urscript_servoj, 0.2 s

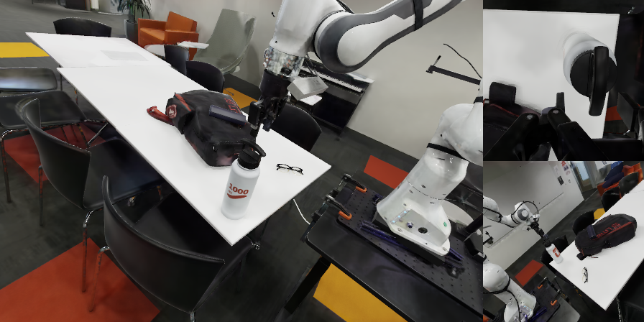R joints 16 4 18 -128 -5 132 38, 447 294 323, 1 -2 -100, 4 100 -2, 52. Camera 176 840 624, 40 -72 -57, -76 -61 23
servoj([0.2857, 0.0691, 0.3073, -2.2277, -0.0876, 2.3005, 0.6702])
rq_move(95)

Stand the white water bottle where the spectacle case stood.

servoj([0.2962, 0.0718, 0.3180, -2.2087, -0.0645, 2.2850, 0.7084])
rq_move(96)
